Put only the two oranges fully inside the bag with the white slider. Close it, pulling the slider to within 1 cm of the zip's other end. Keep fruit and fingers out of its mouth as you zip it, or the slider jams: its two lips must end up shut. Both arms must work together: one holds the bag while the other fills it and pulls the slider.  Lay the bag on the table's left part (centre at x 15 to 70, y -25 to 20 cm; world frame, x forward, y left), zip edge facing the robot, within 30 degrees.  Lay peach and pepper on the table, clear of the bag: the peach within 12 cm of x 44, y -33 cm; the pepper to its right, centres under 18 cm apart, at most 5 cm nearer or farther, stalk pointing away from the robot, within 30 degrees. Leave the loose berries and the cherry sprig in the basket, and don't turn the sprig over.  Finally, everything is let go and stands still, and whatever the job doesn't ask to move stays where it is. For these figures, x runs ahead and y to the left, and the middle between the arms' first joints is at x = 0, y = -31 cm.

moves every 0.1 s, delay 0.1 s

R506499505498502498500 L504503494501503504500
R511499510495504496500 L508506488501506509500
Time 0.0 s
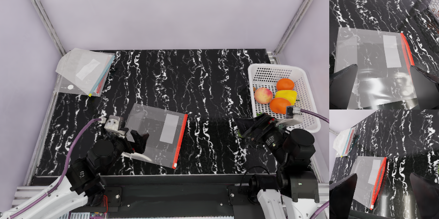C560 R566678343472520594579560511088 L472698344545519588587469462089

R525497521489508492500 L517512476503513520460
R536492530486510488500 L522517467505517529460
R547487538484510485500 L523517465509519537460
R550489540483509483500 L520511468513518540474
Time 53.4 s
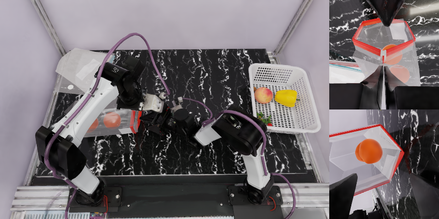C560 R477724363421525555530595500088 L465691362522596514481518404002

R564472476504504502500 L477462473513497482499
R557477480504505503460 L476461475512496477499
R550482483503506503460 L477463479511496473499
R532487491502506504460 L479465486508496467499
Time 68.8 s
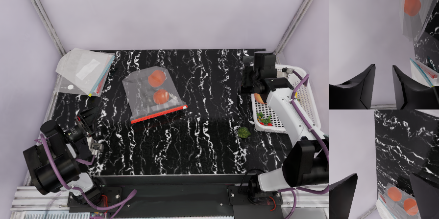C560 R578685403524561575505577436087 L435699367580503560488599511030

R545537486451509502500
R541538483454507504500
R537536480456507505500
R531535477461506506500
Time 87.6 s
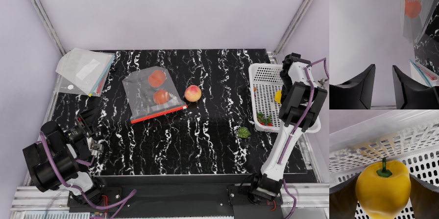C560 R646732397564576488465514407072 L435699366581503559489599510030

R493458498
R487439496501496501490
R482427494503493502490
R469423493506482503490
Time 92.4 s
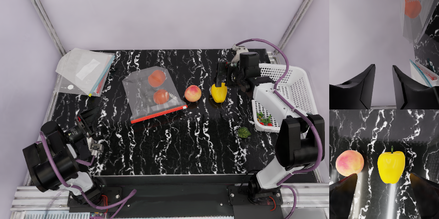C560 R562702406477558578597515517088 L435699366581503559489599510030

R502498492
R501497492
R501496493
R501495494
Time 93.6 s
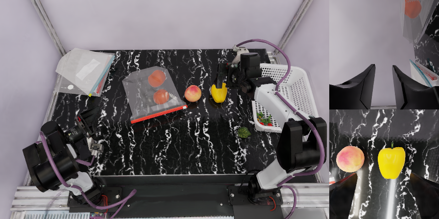C560 R563702403477560577597515517088 L435699366581503559489599510030

hold
hold
hold
hold
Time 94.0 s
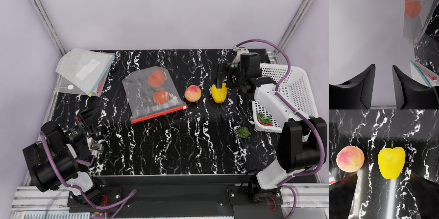C560 R563702403477560577597515517088 L435699366581503559489599510030

hold
hold
hold
hold
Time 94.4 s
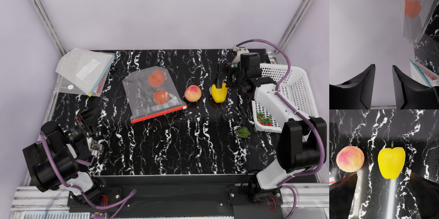C560 R563702403477560577597515517088 L435699366581503559489599510030

done
